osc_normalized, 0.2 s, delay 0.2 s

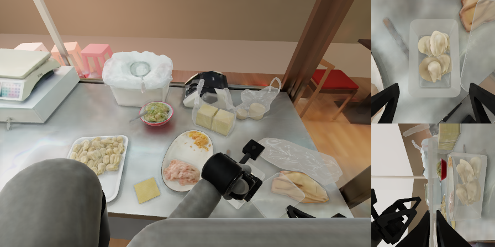R 266 -250 112, 88 48 0, 0 0 -100, 7. L 346 -103 161, 39 -41 -82, -72 -69 0, 79. Base. Camera 65 61 681, 71 0 -71, 0 -100 0

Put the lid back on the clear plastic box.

[0.129, 0.106, 0.021, -0.009, -0.008, 0.111, 0.93, -0.001, -0.004, 0.003, 0.000, 0.000, 0.000, -0.78, 0.000, 0.000, 0.000]
